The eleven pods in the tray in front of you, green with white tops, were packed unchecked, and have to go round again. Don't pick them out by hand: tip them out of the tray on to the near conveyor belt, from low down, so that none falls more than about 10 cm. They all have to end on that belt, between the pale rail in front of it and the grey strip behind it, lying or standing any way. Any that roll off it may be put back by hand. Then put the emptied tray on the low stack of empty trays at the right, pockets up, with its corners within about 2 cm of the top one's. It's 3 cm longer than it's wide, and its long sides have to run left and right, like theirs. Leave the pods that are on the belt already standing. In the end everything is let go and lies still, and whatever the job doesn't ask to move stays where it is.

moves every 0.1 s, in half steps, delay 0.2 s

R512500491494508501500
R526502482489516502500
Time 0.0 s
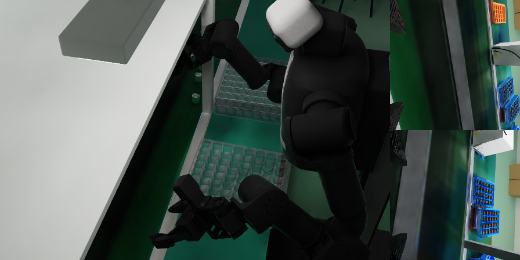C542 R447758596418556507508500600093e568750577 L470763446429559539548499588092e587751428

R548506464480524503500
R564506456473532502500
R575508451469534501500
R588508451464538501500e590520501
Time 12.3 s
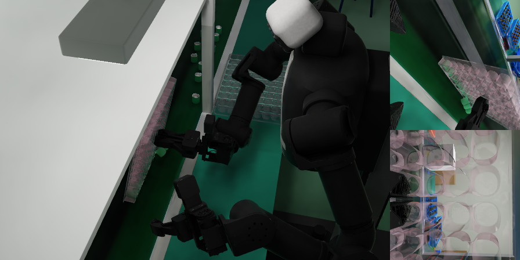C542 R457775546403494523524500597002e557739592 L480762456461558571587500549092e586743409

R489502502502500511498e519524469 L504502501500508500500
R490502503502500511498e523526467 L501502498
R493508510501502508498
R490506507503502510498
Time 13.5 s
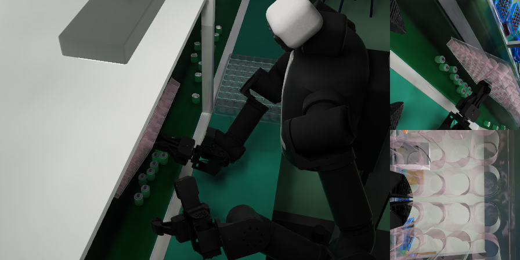C542 R453774547407470523524500597002e560747573 L481763456467559574591500541092e585742407

R499466502502500507498
R498462503501500506498e512502524
R498476499e515504514
R501496508
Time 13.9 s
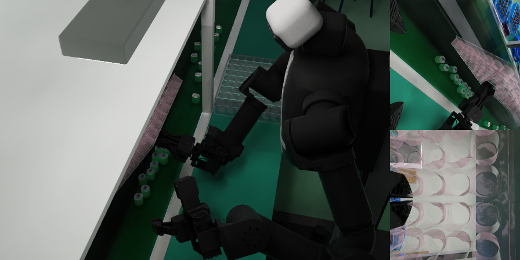C542 R453769547409465522523499597002e560746575 L481763456467559574591500541092e585742407

R500504503
hold
hold
hold
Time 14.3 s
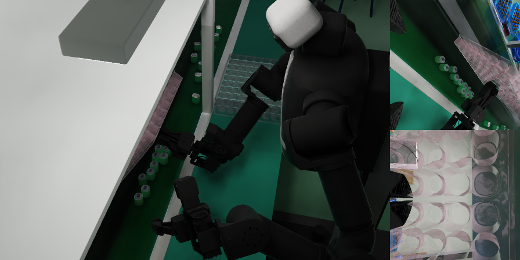C542 R453767547409464522524500597002e562746578 L481763456467559574591500541092e585742407

R512496504498498489498
R524490508497496480498
R544480506491490468498
R552478497489484459498
R567472491488480456498e565448620
R573470490492478458498e560442603
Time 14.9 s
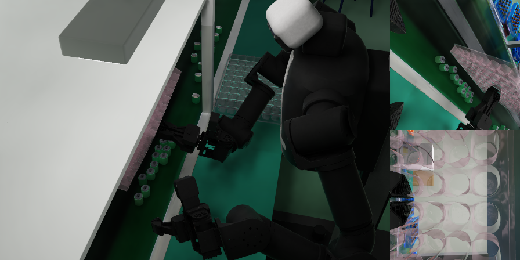C542 R458766549403483520520498598002e569743595 L481763456467559574591500541092e585742407

R579478492493480457498
R583484493496480456498
R587486488499480459498
R590494491500480457498
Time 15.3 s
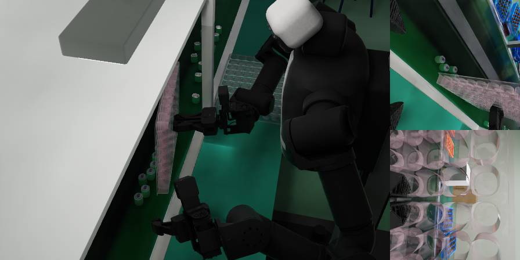C542 R474764548402518506506499600002e580730616 L481763456467559574591500541092e585742407

R594500491501484456498
R595502494503486457498
R595510497503492457498e517462521
R593518503506498456498e509476512
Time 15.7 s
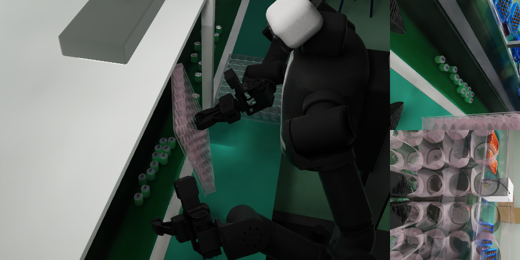C542 R497766546416554492490499600002e585715627 L481763456467559574591500541092e585742407

R595526504504502455498
R590532511504506455498
R582538517504512455498
R578542519504514455498
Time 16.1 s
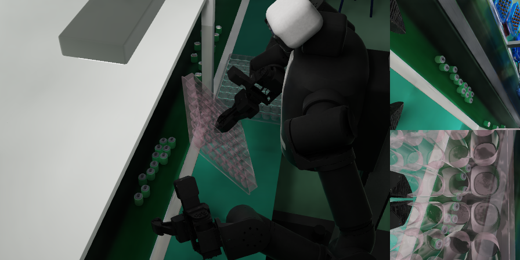C542 R515772547437577495491499600002e586711630 L481763456467559574591500541092e585742407

R575544527501518456498
R570542533500520457498
R566530545500520457498
R563518553498522456498
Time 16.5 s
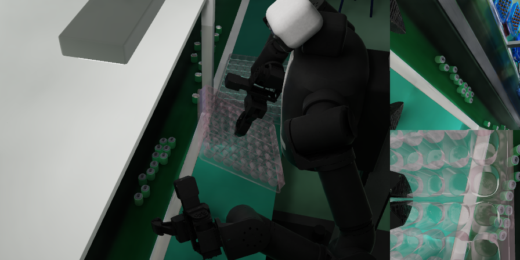C542 R533781551466594501502499600002e586710630 L481763456467559574591500541092e585742407

R555510570496522459498
R555508580495520461498
R549504600499516474498
R545500610501512488498
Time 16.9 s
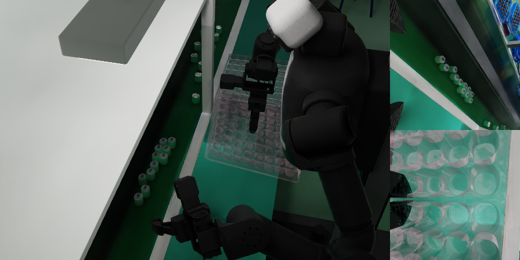C542 R547785562499600500516500599002e591702633 L481763456467559574591500541092e585742407

R544496617501508496498
R538494619
R530494626
R525492625
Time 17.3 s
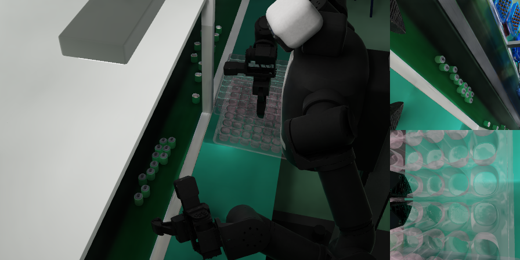C542 R557785583508600498522501598002e605684635 L481763456467559574591500541092e585742407

R523490625
R521490624
R515492599
R510494576
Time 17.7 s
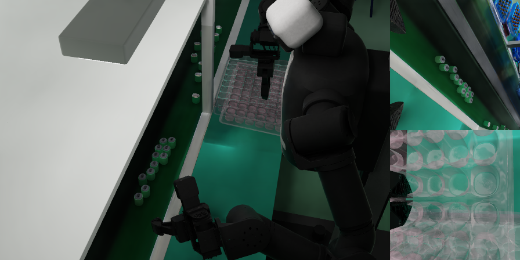C542 R563784611508600498522500598002e616671633 L481763456467559574591500541092e585742407

R505496536
R499496514
R498498499
hold
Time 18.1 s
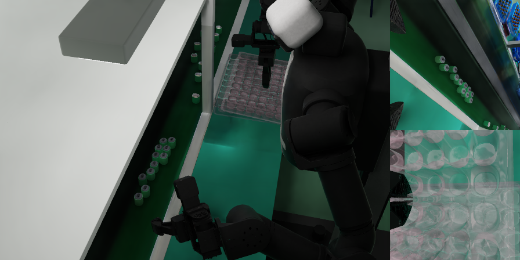C542 R565783620508600499523499597002e618669632 L481763456467559574591500541092e585742407

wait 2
R505500516
R509502534
R512504564501502498498
R514506581501502496498
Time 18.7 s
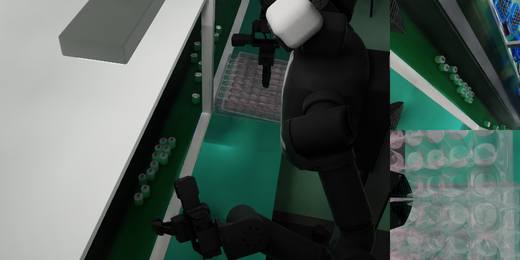C542 R565783622507600499522500597002e618669632 L481763456467559574591500541092e585742407

R507510590501500496498
R496510588499500494498
R489516584498500493498
R478520581498500493498
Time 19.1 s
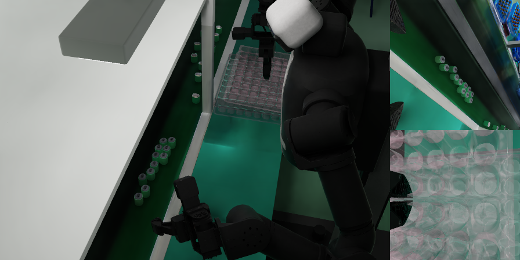C542 R567785638511599498522499598002e616671633 L481763456467559574591500541092e585742407

R468534571498500493498
R458544561499502494498
R470538533
R482528511
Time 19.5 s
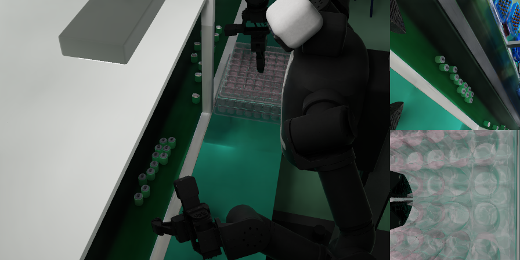C542 R563791654517599497521499598002e606680635 L481763456467559574591500541092e585742407

R495514504
R500506500
R504502501
hold
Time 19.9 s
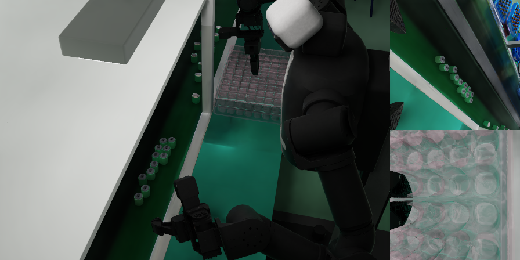C542 R559795657517598497522499598002e600686636 L481763456467559574591500541092e585742407

hold
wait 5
R500506500499498502498
R499512502
R502510501
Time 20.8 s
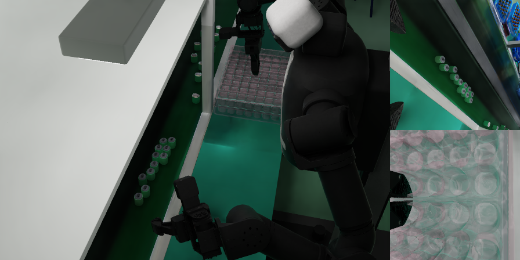C542 R560796657517599496521500598002e600686636 L481763456467559574591500541092e585742407

R500510497
R500512497
R501514498
R500500500
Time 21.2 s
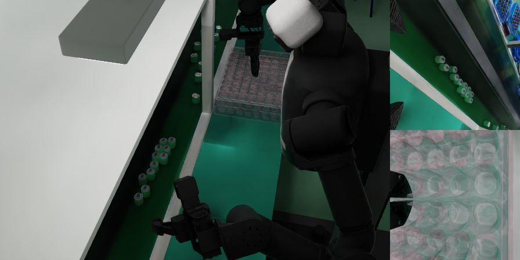C542 R560797657517599496521500598002e600687636 L481763456467559574591500541092e585742407

R500500500
R500500500
hold
R500500500500500500514
R500500500500500500511
R500500500500500500508
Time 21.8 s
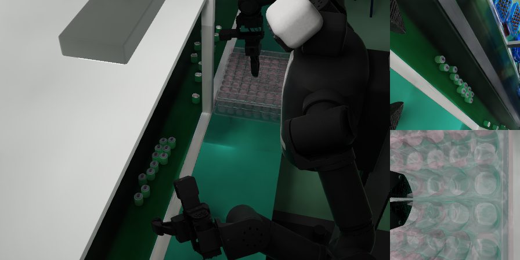C542 R560797657517599496521500598003e600687636 L481763456467559574591500541092e585742407

hold
hold
hold
hold
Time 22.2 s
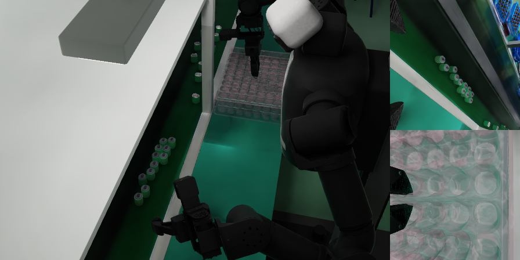C542 R560797657517599496521500598012e600686636 L481763456467559574591500541092e585742407

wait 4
R497486500
R494472501
R489454502
R486444502
R496448502
R506456499
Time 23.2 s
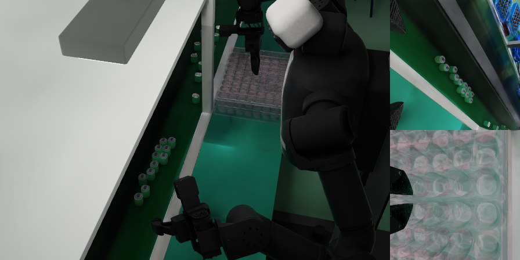C542 R559790657518598496521500598012e601684636 L481763456467559574591500541092e585742407

R508476499
R500492500
hold
hold
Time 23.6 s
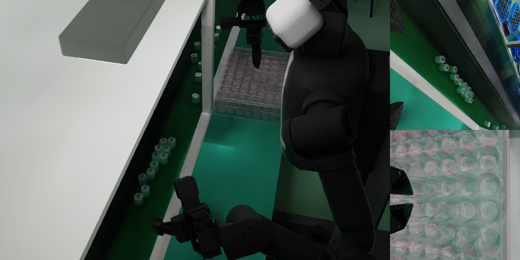C542 R560784657517599496521500598012e603682636 L481763456467559574591500541092e585742407

hold
hold
hold
hold
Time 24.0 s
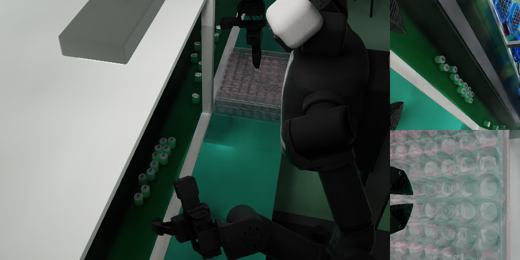C542 R560784657517599496521500598012e603682636 L481763456467559574591500541092e585742407

hold
hold
hold
hold
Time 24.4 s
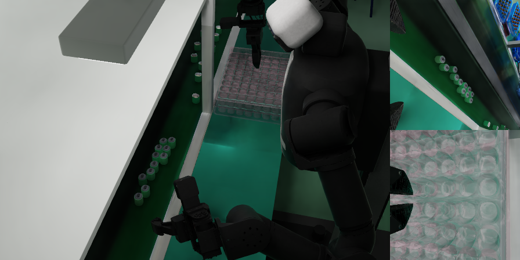C542 R560784657517599496521500598012e604682636 L481763456467559574591500541092e585742407

hold
hold
hold
hold
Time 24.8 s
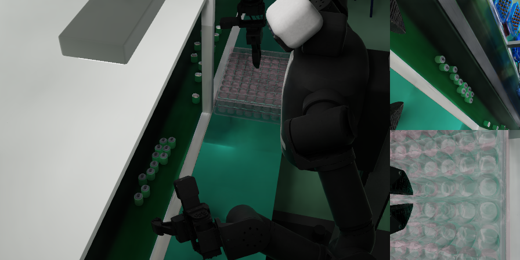C542 R560784657517599496521500598012e604682636 L481763456467559574591500541092e585742407

done
